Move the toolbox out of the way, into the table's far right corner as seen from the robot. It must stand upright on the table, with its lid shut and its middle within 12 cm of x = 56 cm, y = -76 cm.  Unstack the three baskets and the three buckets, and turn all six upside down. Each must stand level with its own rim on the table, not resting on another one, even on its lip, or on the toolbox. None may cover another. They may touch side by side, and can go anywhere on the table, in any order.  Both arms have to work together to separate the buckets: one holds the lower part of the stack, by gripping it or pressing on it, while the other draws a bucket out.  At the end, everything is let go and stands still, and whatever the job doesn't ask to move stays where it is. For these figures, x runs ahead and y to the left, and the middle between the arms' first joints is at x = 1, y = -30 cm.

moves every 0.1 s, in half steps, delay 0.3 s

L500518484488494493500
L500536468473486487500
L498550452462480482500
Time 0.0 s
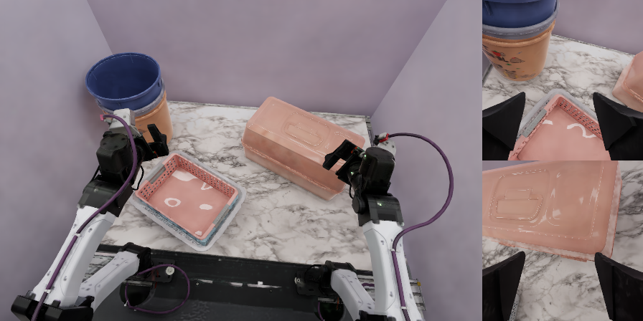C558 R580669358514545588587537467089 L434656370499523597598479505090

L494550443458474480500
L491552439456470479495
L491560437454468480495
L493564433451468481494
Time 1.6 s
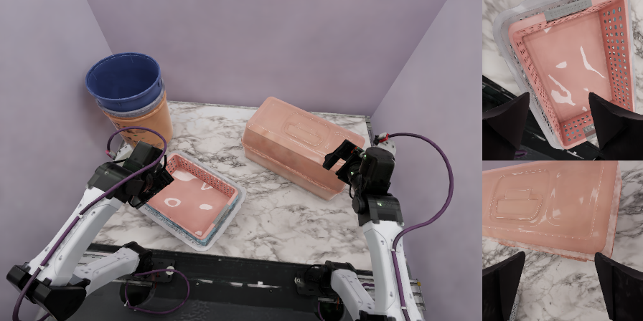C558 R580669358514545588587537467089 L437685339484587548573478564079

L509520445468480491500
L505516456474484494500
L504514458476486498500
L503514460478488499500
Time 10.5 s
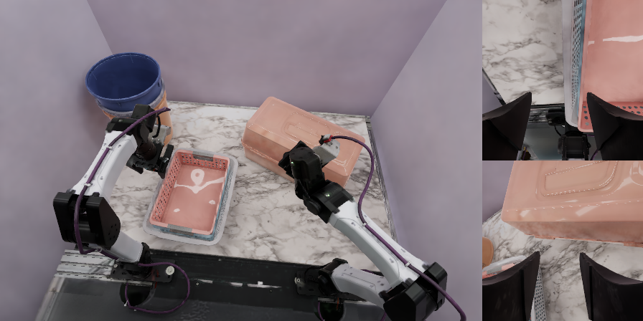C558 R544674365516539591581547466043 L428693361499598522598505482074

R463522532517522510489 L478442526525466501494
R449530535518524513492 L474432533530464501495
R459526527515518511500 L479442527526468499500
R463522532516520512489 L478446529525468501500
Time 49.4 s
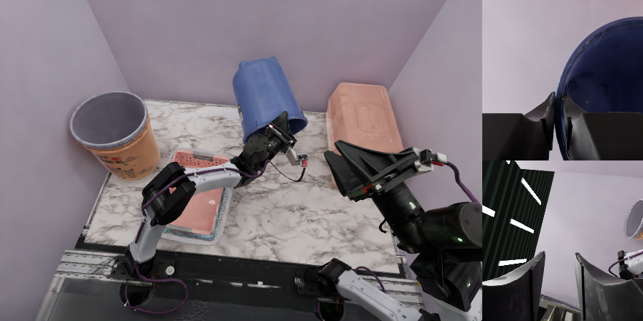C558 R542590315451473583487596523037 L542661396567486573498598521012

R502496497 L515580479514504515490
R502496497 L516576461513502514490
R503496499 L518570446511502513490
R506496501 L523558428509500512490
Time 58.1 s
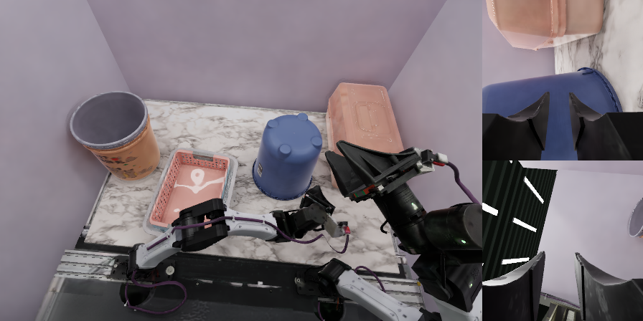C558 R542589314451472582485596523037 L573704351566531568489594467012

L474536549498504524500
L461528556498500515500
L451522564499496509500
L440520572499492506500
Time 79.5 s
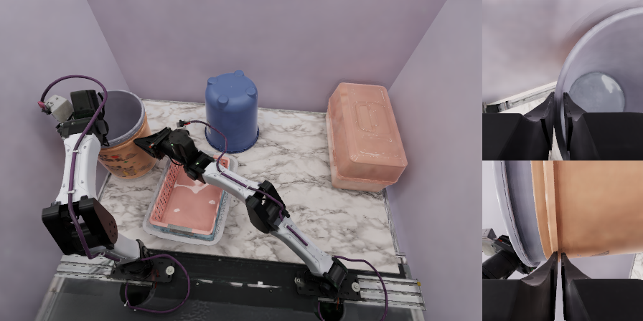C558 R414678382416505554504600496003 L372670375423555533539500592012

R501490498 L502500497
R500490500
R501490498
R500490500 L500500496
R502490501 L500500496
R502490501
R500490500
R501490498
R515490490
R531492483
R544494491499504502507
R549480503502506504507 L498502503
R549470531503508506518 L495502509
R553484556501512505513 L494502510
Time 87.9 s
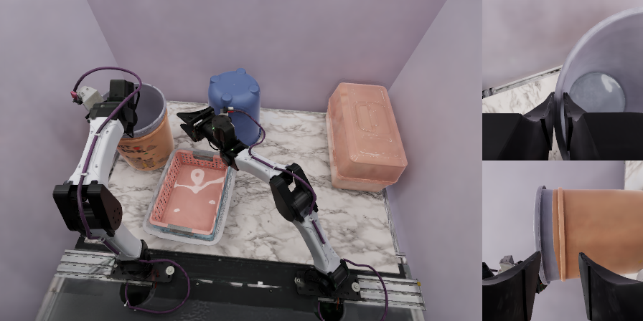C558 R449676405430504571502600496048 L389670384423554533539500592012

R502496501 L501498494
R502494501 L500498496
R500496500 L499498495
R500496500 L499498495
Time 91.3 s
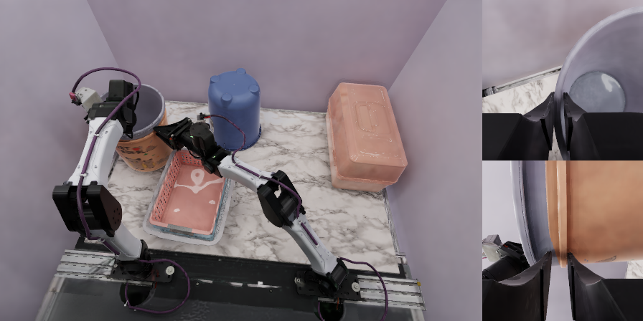C558 R430676392421503561502600498020 L389670383422555531538501593012

R496506502498502499487 L508500507
R496506502 L508500507
R496506502 L508500507
R496506502 L506500506
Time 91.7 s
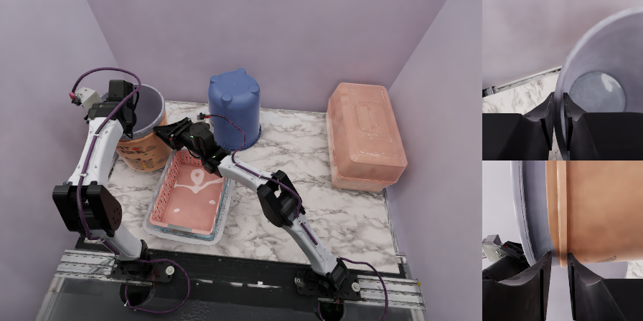C558 R430676392421503561502600498020 L389670383422555531537501593012

R496506502 L506500506
R496506502 L506500506
R496506502 L506500506
R496506502 L506500506
R496506502 L506500506
R496506502 L506500506
R496506502 L506500506
R496506502 L506500506
R496506502 L506500506
R496506502 L503488499509504501490
R496506502 L501478494518504501490
R496506502 L499466490529502503490
R496506502 L497456489537502503490
R496506502 L500436493541502505490
R499506506496504500490 L500416500544502505490
R502508513495506501490 L504390505541502505490
R504506514495508501490 L509370508540504503490
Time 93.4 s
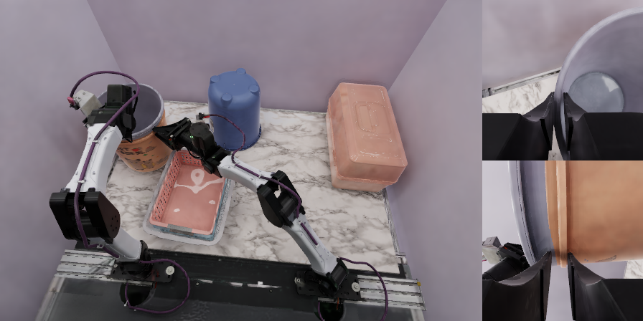C558 R429676391420503560503600499020 L388670381422552534537495593013

R504506514495508501490 L512348507543504502490
R504506516496508500490 L513332505546502501490
R506506517498510499490 L518336506548502500490
R506504517498510499490 L520346502548500500490
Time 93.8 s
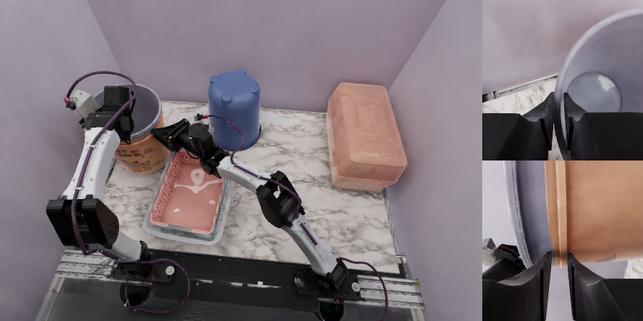C558 R428676389419503558502600498020 L388663379420548535538496592013

R505504515500508500490 L522358501547500502490
R505504512500506500490 L522362501549498503490
R504504509 L519364495551496504490
R504504509 L518366489555494504490
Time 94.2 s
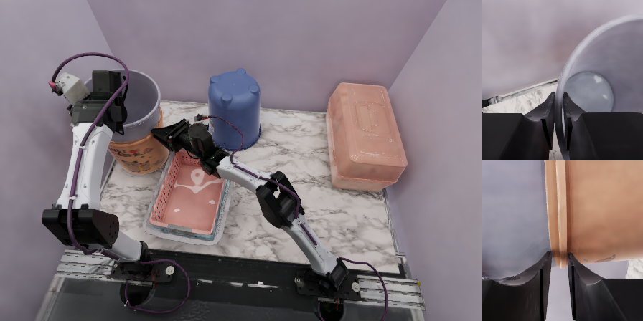C558 R428676390420503559502600497020 L390646377420544541541489591012

R503504506 L513366482558492504490
R503504506 L509364473561490503490
R502504504 L507356460565490503490
R502504504 L504350449569488501490
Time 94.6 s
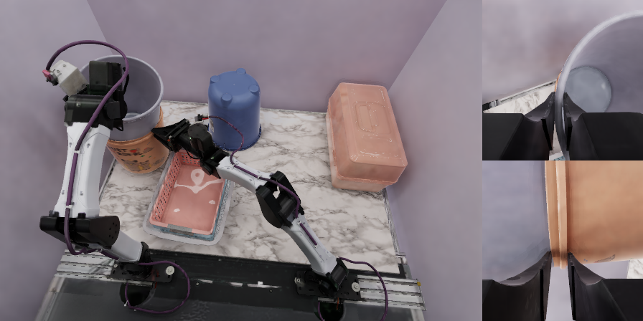C558 R429676391420503560502600497020 L395635375421539547546486588011

R502504504 L501348438572486500490
R501504503 L498348432573484498490
L495352430574480499490
R502504501 L492352430576478500490
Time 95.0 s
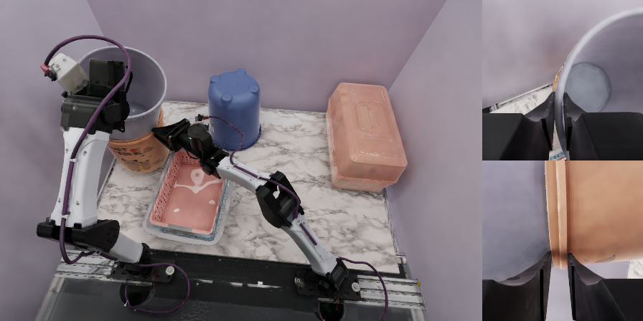C558 R429676391421503561502600497020 L400626371422533554551483584011

R502504501 L482374448571476497490
L473392463567472493490
R502504501498500499519 L466406475565470487490
R502504501498500499518 L469414486564472486490
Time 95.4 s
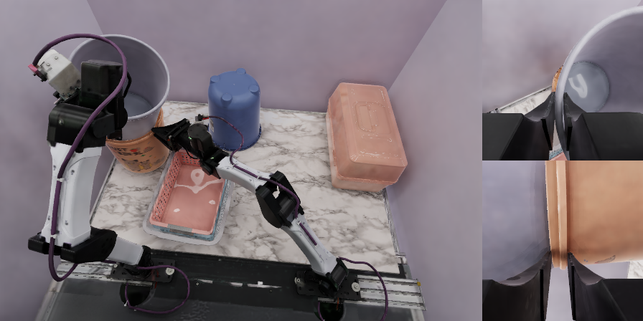C558 R429676391421503561502600497020 L405616363424524560557480580011

R500504500498498499517 L469418489564472486490
R496496491 L472420493562474485490
R492488482502492501500 L475422495562476485490
R490482481502492501500 L479424497560478484490
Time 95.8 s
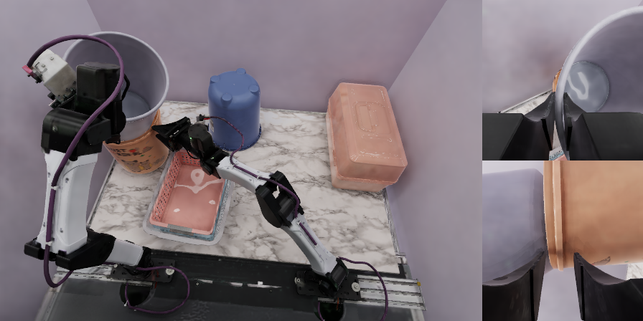C558 R430678394423504564503600496037 L404614361423522559556480580011

R490482481501492503500 L483434502557482485490
R522478474501494503500 L492446507547488486490
R551474467 L500462516537494489490
R553470473 L508476523526498492490
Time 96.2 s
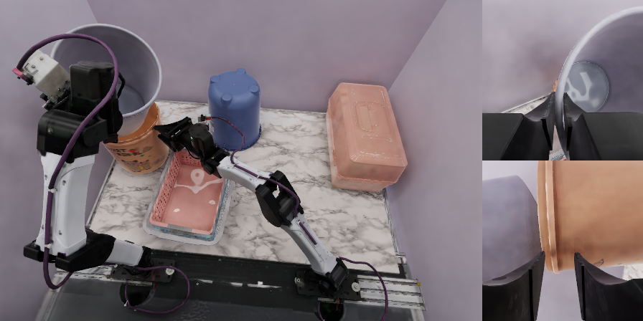C558 R430679394423505564503600496037 L402610358419518556551472581011

R561412471510500510500 L510486527517502494490
R567364476517504519500 L511492525510504494490
R569366473518504517500 L510496522506504497490
R568362470518504517500 L510502519
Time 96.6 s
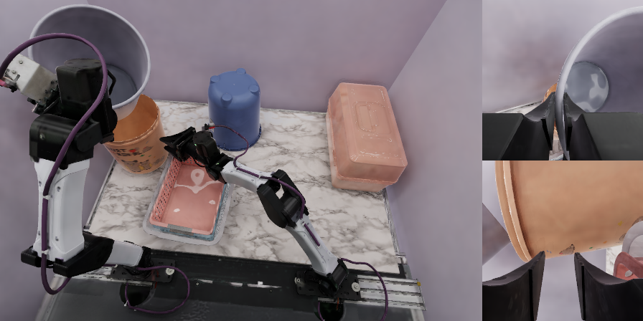C558 R435688389422515561510599490037 L400604357417512554545457579011

R567368467517506515500 L506502513
R568390466512506511500 L505502507
R570394462511506509500 L504504505
R572394463511508509500 L505506503495504501490
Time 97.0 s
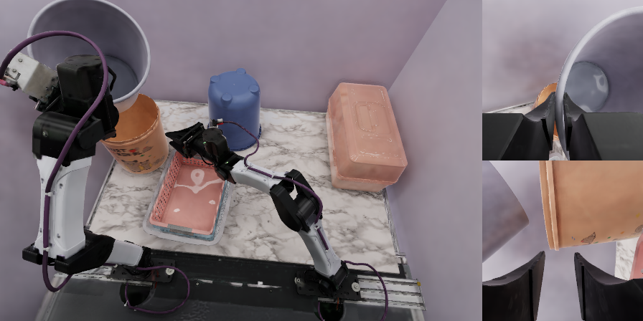C558 R443677385422510562507600493037 L400604359417511554544454577011

R577396464509508508500 L503506502495504501490
R559420474508508507500 L502506501
R561428475506510506500 L518492506495510509490
R564438473505510503500 L535478511496518514490
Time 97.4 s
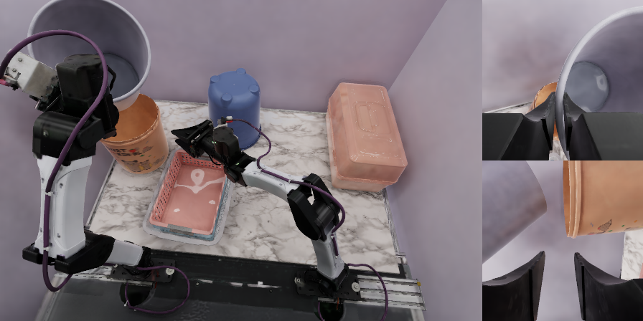C558 R451665379423506563505600496037 L401603360417511555544453576011

R575442467502512501500 L549462512500524521490
R562444476503510502500 L536458502505518515490
R565430475507512504500 L531448490510516515490
R567436472505512503500 L529440482512514516490
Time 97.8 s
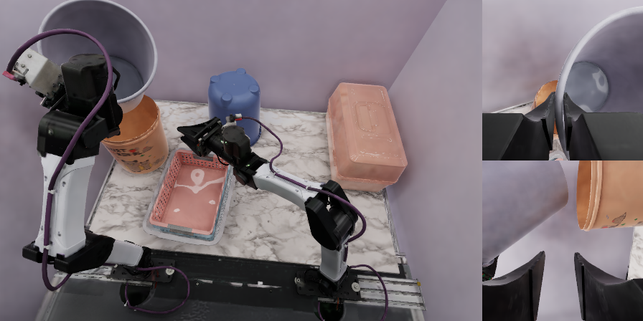C558 R458657374424503564503600498037 L404604362420510559551459576011

R573446466502512501500 L538440483509518521490
R561456475502510501500 L530450485507514516490
R563448474503510502500 L529454487507516516490
R564452473503512502500 L532456484506516517490
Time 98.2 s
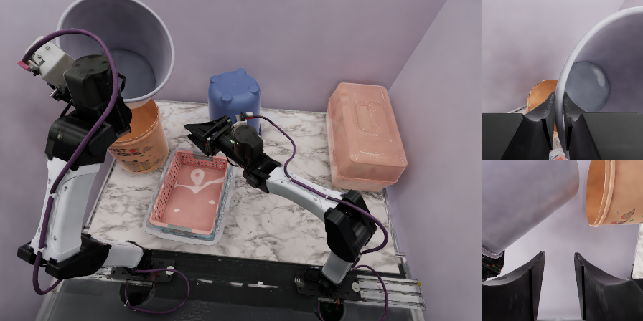C558 R467647369425501567501600500037 L413599364428502569564464568011

R573456466502512501500 L542458483505520524490
R559464474502510501500 L532462484506518517490
R562456473503510502500 L532462484506518517490
R564460473502512501500 L532462484507518520490
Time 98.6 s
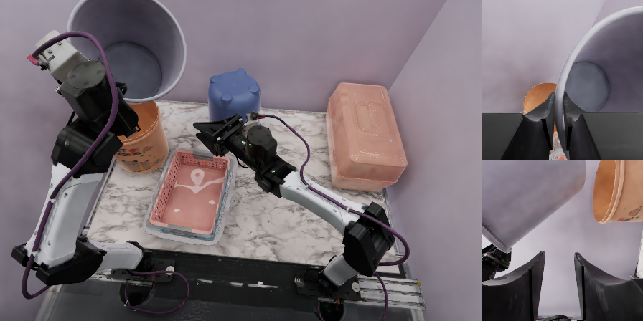C558 R473640365427498568500600502037 L418595363433496574571469563011

R568466470500512500500 L541468485505522524490
R559472474500510500500 L536470486504522521490
R554472478502510501500 L529472489505518519490
R546484485500510500500 L526474492506516517490
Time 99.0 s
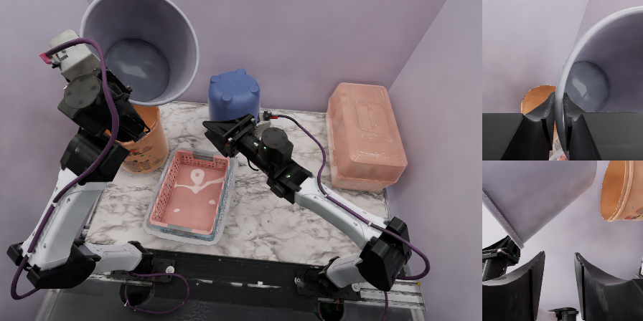C558 R482631359429496570498600504037 L425592362441490580579476556011

R540496486498510496500 L527480493505518519490
R537496489498508496500 L527480493503518518490
R536494491498508499500 L524480495504516516490
R532496493500508500500 L519480495505516515490
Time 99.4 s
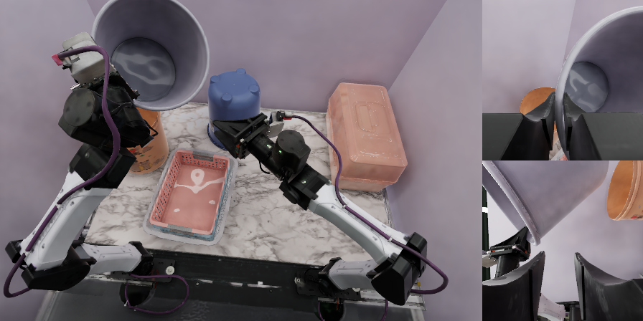C558 R488625355430493571496600506037 L429591361446486583583481552011

R529496494500508500500 L518482497505516515490
R526498494500508500500 L520482498505516515490
R526498494498508499500 L523482497505516515490
R526498494500506500500 L523482500504518516490
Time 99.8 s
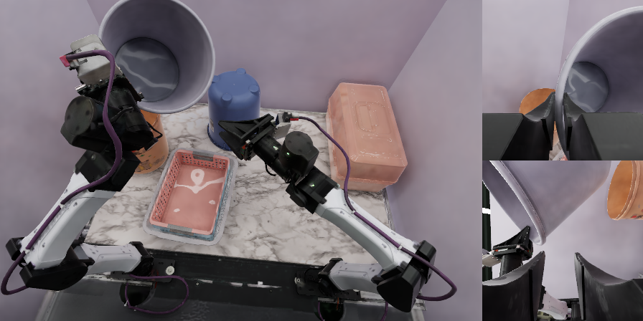C558 R491623353431492572496600507037 L431591360448484584585484550011

R523500497498506499500 L521484500505516515490
R518502501498506499500 L516484500504514514490
R514506504 L515484502505514512490
R512506503 L515484502505514512490
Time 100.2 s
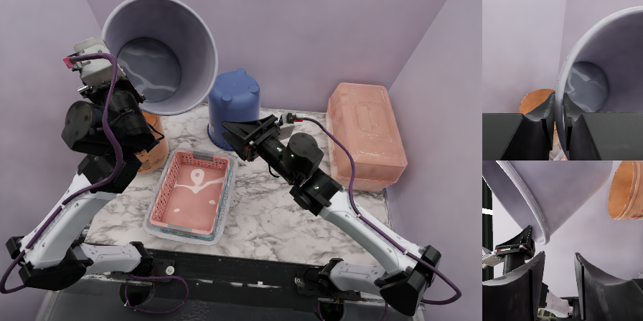C558 R493622351432492573496600507037 L433590360450484585586486549011

R512504503 L515484502505514512490
R512502503 L515484502505514512490
R512502503 L516486505506514510490
R510502503 L517490507504512509490
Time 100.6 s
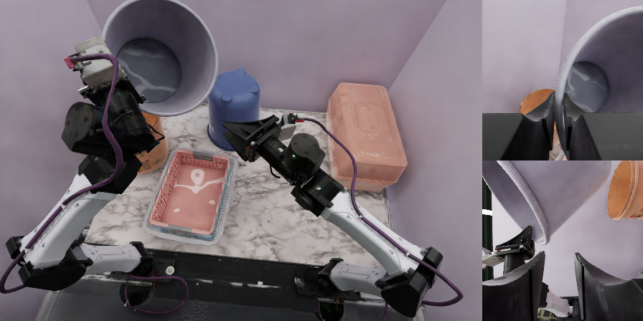C558 R494622351432493573497600506037 L433590359450483585587487548011

R505502503 L514496508502508508490
L511500509499504506490
R497504501 L508504507
L502504504
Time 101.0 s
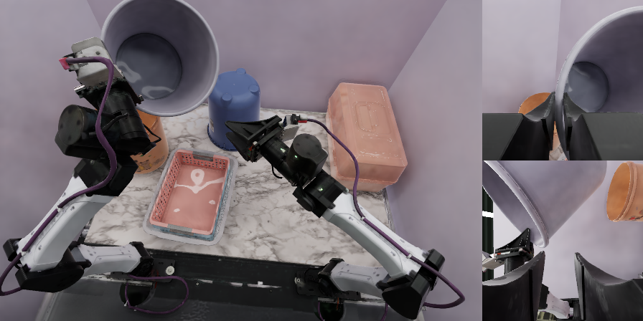C558 R495622352433493574496600507037 L433588359454480587589487544011

hold
hold
hold
hold
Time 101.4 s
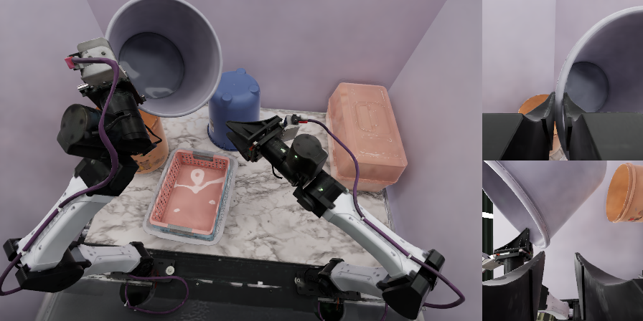C558 R495622352434493575497600506037 L435588360457479588590490542011

hold
L497498498
L493496496
L493496496
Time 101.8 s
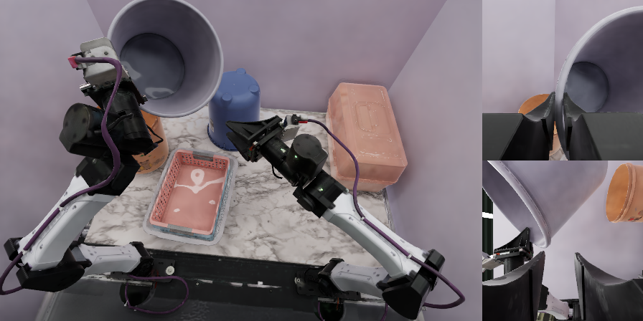C558 R495622352434493575497600506037 L435589360457479588590491542011

L493496496
R521484484502502501500 L516500496502506504490
R540470470503504502500 L539504497504514514490
R562454457505506503500 L558510499504518521490
R554456462506504506500 L547510502505516519490
R558458464506506506500 L548506498508516523490
R556468468503506502500 L550498494511518525490
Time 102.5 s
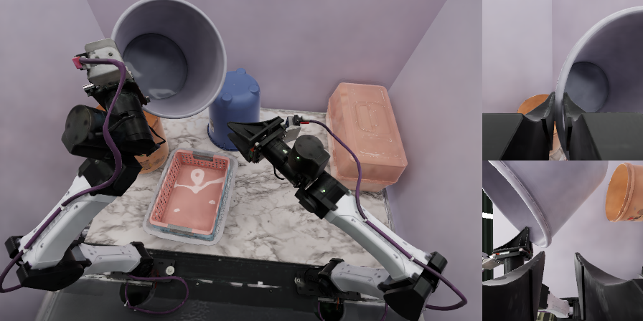C558 R498620349434492575496600507037 L439590360461478590592494538011

R560472465500508500500 L563500491512522528490
R548478473500506500500 L551496492512520523490
R551468467502506501500 L550496490514518524490
R555462465503506502500 L554498487515518525490
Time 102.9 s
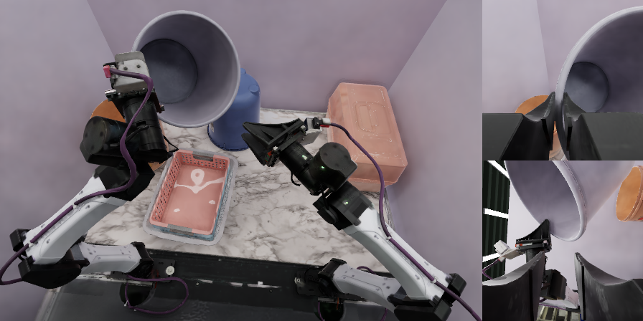C558 R506613343436487576493599511037 L446592360469475592594503533011

R565454459502508504500 L567504484517520531490
R553452464504506505500 L555498486514518527490
R557444457508506507500 L555498486516516528490
R557448457506506506500 L560500484518516529490
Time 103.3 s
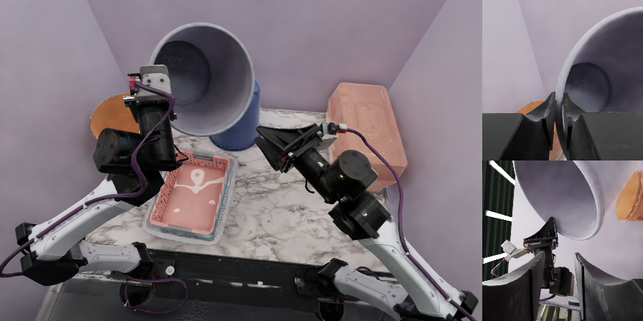C558 R514610338438487578493599511037 L456595359481470594596514524011

R566452455504508505500 L577510480518518533490
R552460463504506505500 L566508485515516530490
R553456457506506506500 L572510484517514531490
R552458454504506505500 L571512481519514532490
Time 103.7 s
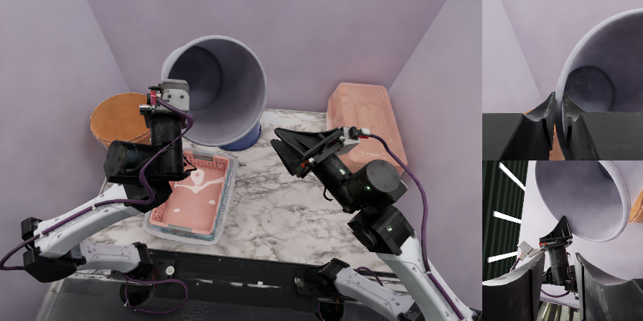C558 R523604332441483579491598515037 L463596356492465593596523517011

R560452449503508506500 L584516475521516535490
R548462461503506506500 L569512480519514532490
R547466458501508505500 L572514479520512533490
R551466456501508505500 L574516476522512534490
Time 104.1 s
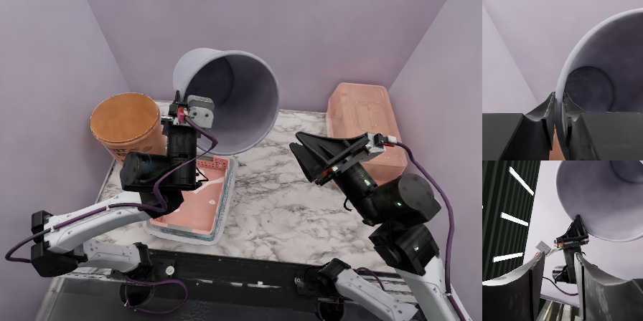C558 R530598325444478580489598519037 L472598355500461592594532513011

R557458445503508506500 L585522469523514536490
R545468459502506504500 L571518474521512531490
R527482474 L572522475523512532490
R511494493 L569524473525510533490
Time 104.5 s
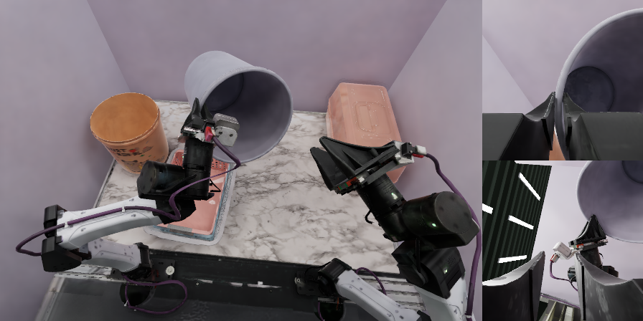C558 R538592318448474581486596522037 L482602352510458590590542509011

L579528467526512536490
L567522472523512532490
R499494497 L570526471525512533490
R496492495 L568530470527512534490
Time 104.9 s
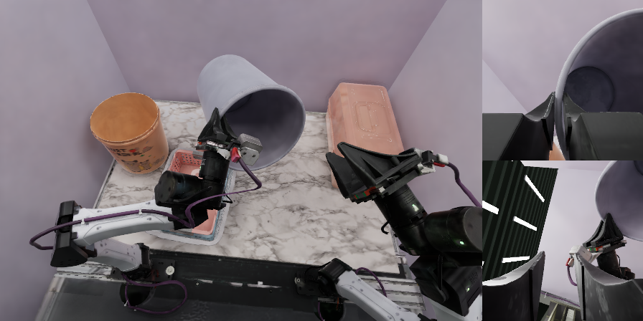C558 R543590314451472583486596524037 L493607349522454586584554507011

R495494497 L577536466528512535490
R495498501 L564530470524510530490
R495500504 L565536471525510533490
R496500502 L562538473528510532490
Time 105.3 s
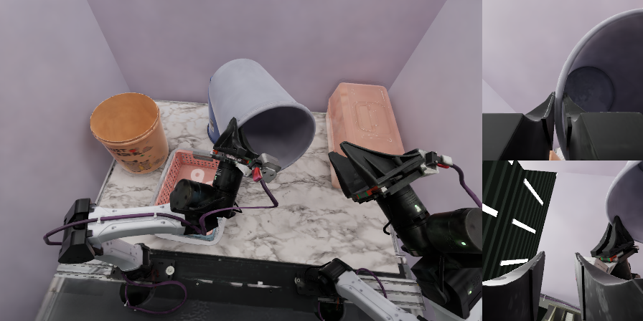C558 R544589314452472583486596524037 L503613346532452582577563506011

L563540472529510533490
L573550471531512539490
R502498497 L575556470533512542490
L567550472532512540490
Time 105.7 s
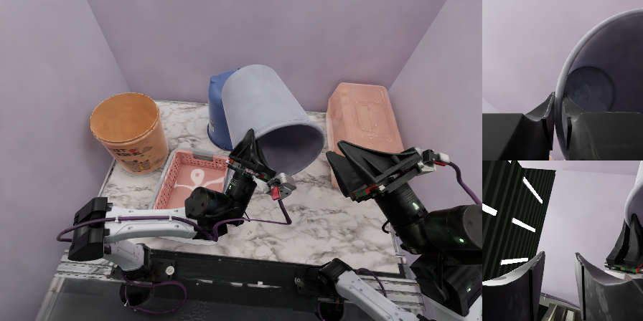C558 R543589314450473583486596523037 L513619343542452577569572507011

L565550475533510538490
L563552479535510539490
R504498500 L552544482534508533490
R506498501 L552548486534506536490
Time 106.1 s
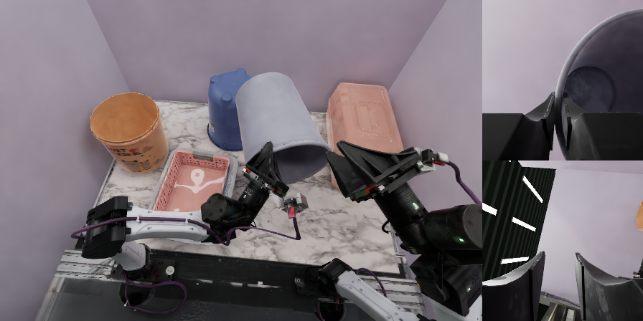C558 R542589314450473582486596523037 L524629341555454570557581509011

R504498500 L552548491535506539490
L540538495534502533490
L539544504534500536490
L542548511535500539490
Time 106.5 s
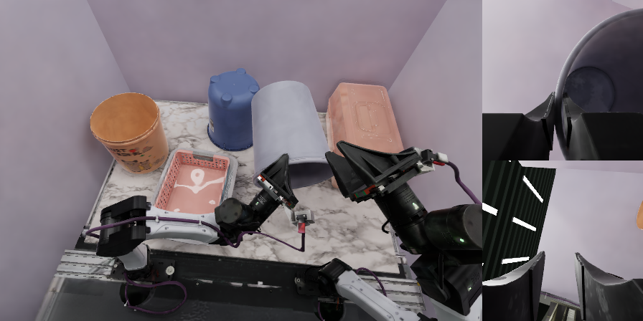C558 R542589314450473582485596523037 L535638339567458561544589512011

L535542511534498536490
L538546515533498538490
L539546516534498536490
L529526514532498528490
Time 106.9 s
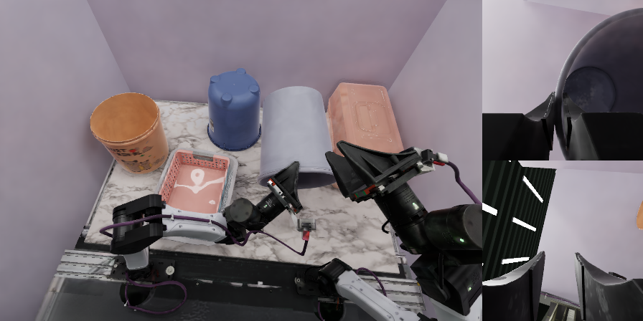C558 R543589314450473582485596523037 L543648339577464553531593519011

L526526515533498526490
L523524516534496522490
L516522516534496517490
L513528517531494514490
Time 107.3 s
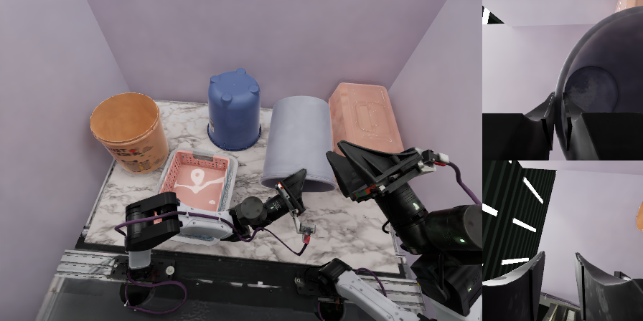C558 R543589314451473583485596523037 L550661341585476547514596524011

L499526513528492507490
L491518511526490499490
L481506501526490492490
L474498494523488488490
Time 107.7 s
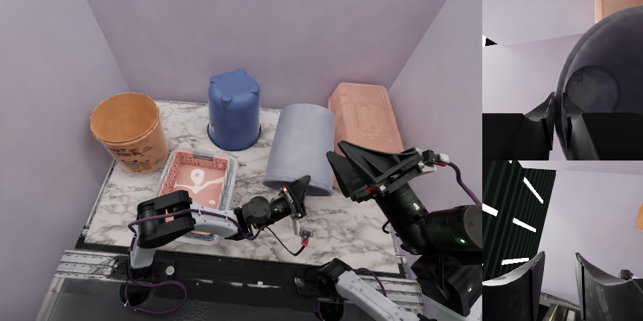C558 R543589314451473583485596523037 L555672342589485542503596528011

L468500475519488490490
L466510459517488494490
L466520448513486498490
L469530438509486501490
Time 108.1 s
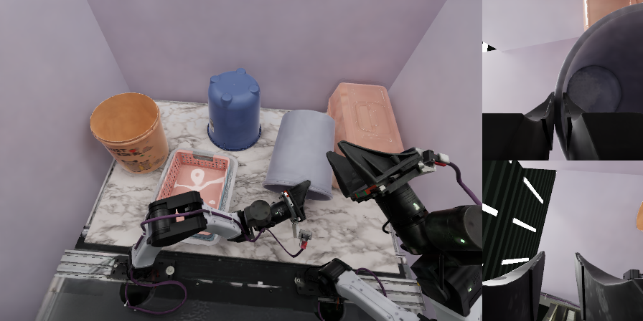C558 R543589314451473583485596523037 L556678341589482541504595532011

L469542442505486503490
L469554450501484505490
L468566460497484510490
L469580466493484512490
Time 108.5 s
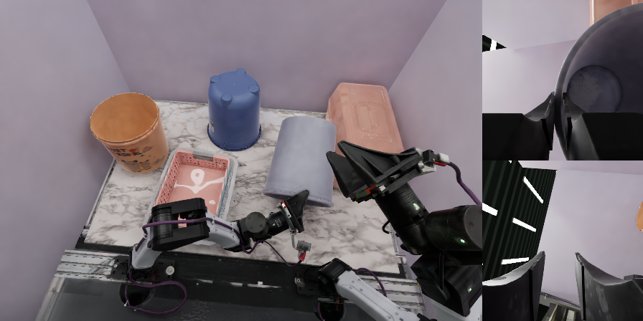C558 R543589314451473583485596523037 L554679332589478540508594534011

L473594471489486519490
L478606474485486521490
L480618479482488527506
L481628482478488529500
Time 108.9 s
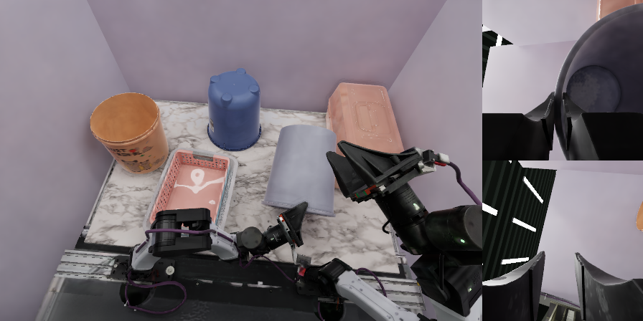C558 R543589314450473583485596523037 L552679322587472541514593534011

L481640484475488532508
L483650485474488533500
L483656493472488537514
L484648504476488537500
